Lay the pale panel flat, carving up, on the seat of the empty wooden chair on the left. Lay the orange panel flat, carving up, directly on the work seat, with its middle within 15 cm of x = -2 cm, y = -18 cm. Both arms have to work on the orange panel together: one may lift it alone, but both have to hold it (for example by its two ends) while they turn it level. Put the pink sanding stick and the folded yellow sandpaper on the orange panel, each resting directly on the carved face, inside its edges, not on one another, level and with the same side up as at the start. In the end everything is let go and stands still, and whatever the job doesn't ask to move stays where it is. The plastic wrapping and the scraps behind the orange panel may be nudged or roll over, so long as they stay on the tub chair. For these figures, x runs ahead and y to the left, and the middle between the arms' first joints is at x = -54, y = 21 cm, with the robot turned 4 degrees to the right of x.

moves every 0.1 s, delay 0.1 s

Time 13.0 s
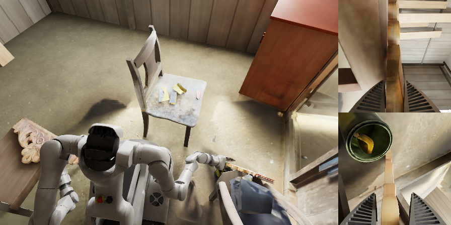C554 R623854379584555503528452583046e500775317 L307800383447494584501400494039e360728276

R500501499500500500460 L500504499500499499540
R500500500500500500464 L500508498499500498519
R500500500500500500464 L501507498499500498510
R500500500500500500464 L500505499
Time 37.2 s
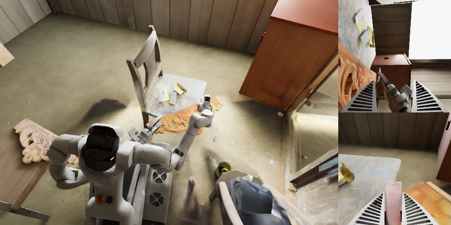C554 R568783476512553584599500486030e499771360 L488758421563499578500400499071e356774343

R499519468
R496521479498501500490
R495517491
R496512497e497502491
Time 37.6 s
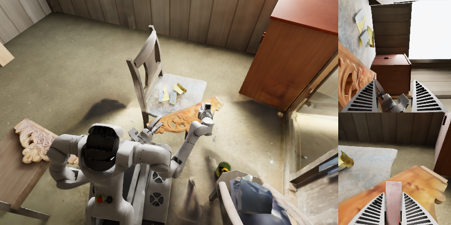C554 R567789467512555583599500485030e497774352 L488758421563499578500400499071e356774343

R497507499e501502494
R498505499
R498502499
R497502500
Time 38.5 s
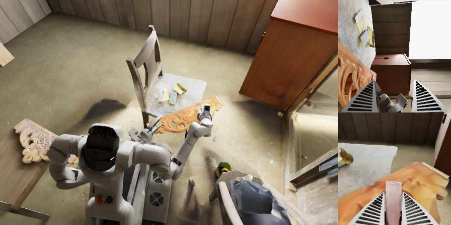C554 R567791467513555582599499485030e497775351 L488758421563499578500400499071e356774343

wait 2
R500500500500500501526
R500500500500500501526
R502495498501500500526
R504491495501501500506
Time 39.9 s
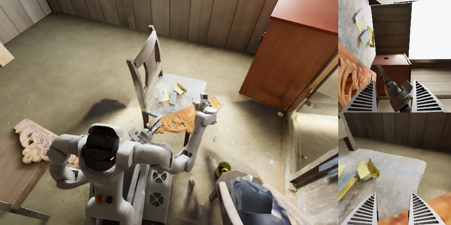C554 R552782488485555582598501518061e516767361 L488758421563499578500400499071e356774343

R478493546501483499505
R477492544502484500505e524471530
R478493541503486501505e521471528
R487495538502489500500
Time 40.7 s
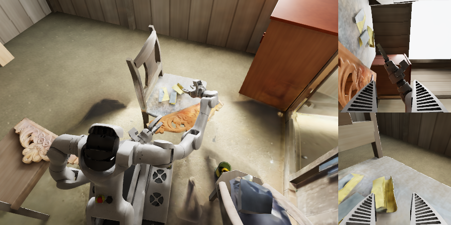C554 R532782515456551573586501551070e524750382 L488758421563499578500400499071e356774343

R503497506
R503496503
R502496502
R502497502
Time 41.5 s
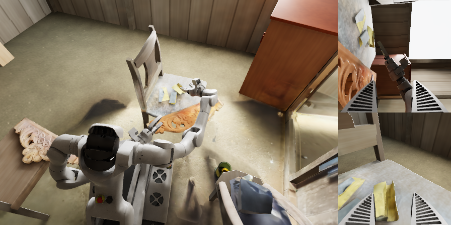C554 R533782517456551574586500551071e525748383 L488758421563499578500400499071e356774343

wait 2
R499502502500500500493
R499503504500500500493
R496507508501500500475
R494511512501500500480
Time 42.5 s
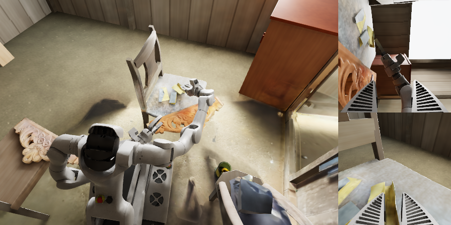C554 R529789523456551574586500551032e522746387 L488758421563499578500400499071e356774343

R497509510
R494508508
R496506506
R497504504
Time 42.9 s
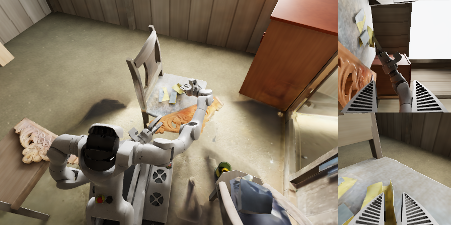C554 R528792526456550574586500551032e521743390 L488758421563499578500400499071e356774343

R499502502500500499469
R499501501500500499469
R499501500500499500487
R499502499
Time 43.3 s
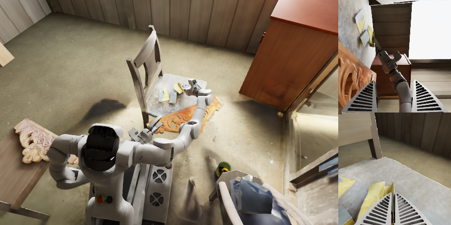C554 R528792527456550575586500551003e520743391 L488758421563499578500400499071e356774343

hold
hold
hold
hold
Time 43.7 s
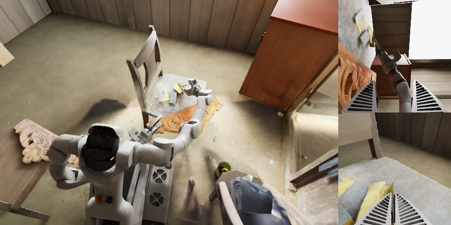C554 R528792527456550574586500551003e520742392 L488758421563499578500400499071e356774343

hold
hold
hold
hold
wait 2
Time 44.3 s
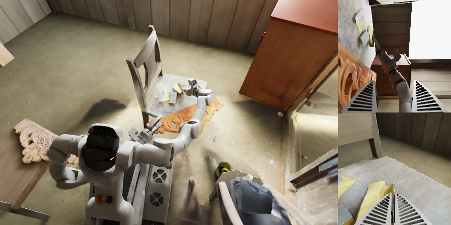C554 R528792527455550574586500551003e520742391 L488758421563499578500400499071e356774343

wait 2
R498496502501501499498
R496493505
R497488502501502500498
R499481499502503500498
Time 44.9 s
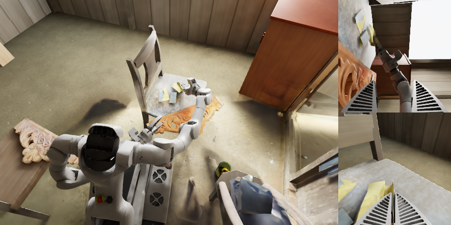C554 R526789528456550575586498551003e520745389 L488758421563499578500400499071e356774343

R506480484502503501498
R514484470501503502498
R519492459
R519496453
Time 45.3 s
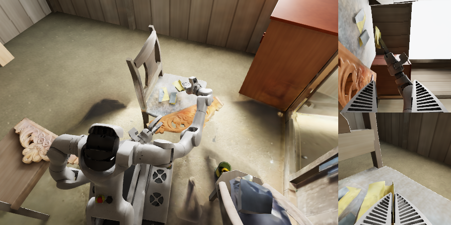C554 R530780520458546578588498548003e524751380 L488759421563499578500400499071e356774343

R518499449499499500498
R517501448
R516504447497499500498
R514506446497499500498e522507453
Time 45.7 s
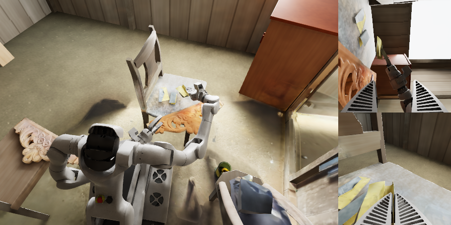C554 R537777501457547577587498549003e531757364 L488759421563499578500400499071e356774343

R514507446497500499498e521504450
R517510446496501498498
R515511446496501499498
R512512446496500499498
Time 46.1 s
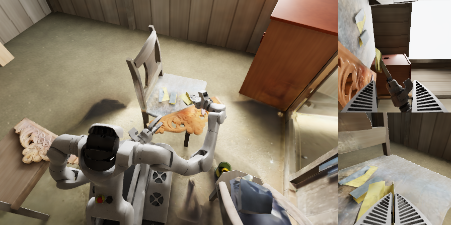C554 R543777481458549577587499549003e537758347 L488759421563499578500400499071e356774343

R511514447496501499498e509498450
R511515449496502499498e507496448
R513518455496504498498
R510518461498504499498
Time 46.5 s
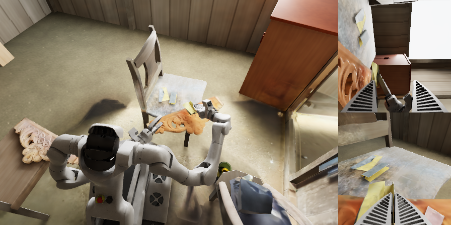C554 R549781462461552576589499546003e538759330 L488759421563499578500400499071e356774343

R504518472500505501498
R501518482501506502498e487507472
R499512492501504501498e491504481
R497508497501502501498
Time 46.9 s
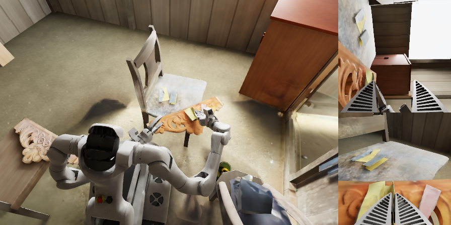C554 R550787455465551579591500541003e534761321 L488759421563499578500400499071e356774343

R498502500
hold
hold
hold
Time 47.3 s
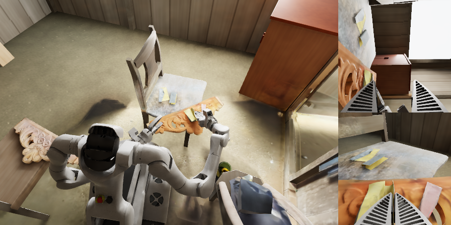C554 R549787455465550579592500540003e533762319 L488759421563499578500400500071e356774343

R500500499500500500522
R500500499500500500522
R501497499500500500517
R501495498
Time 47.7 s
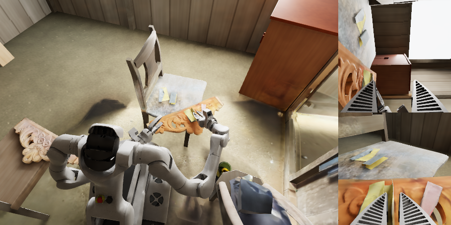C554 R549787455465550579592500540023e533761319 L488759421563499578500400500071e356774343

R503489495
R504485492
R505478488
R505475486
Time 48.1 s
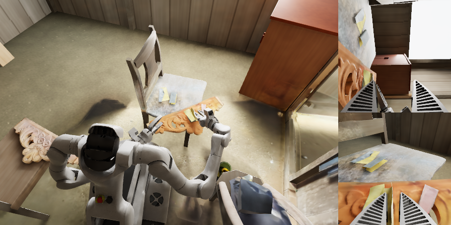C554 R551780452466550580592500540023e535760317 L488759421563499578500400500071e356774343

R505474486
R505475486500500500500e511487488
R503481489e509488488
R503491492
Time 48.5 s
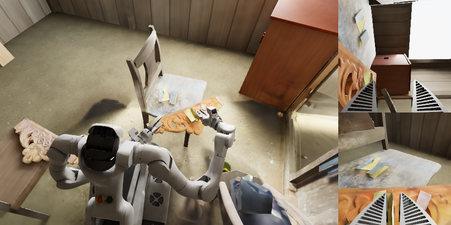C554 R553770448466549580592499540023e538757315 L488759421563499578500400500071e356774343

R502496496
R501498498
hold
hold
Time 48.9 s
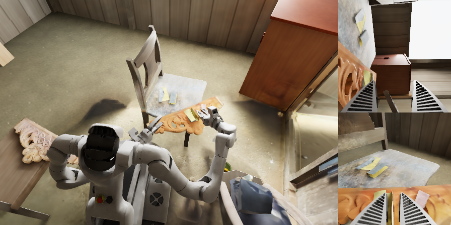C554 R553769447466549580592499539023e539755314 L488759421563499578500400500071e356774343

hold
hold
hold
hold
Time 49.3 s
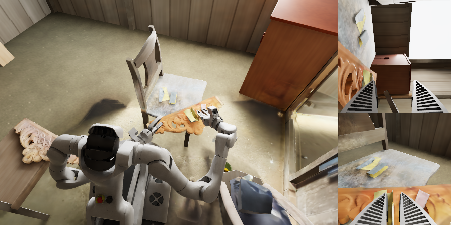C554 R553769447466549580592499540023e539755314 L488759421563499578500400500071e356774343

hold
hold
hold
hold
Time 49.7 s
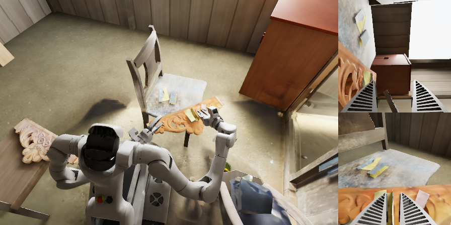C554 R553769447466550580592499540023e539755314 L488759421563499578500400500071e356774343

hold
hold
hold
hold
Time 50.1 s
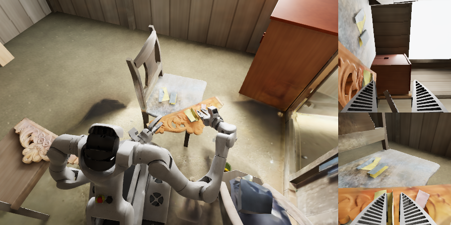C554 R553769447466550580592499540023e539755314 L488759421563499578500400500071e356774343

done
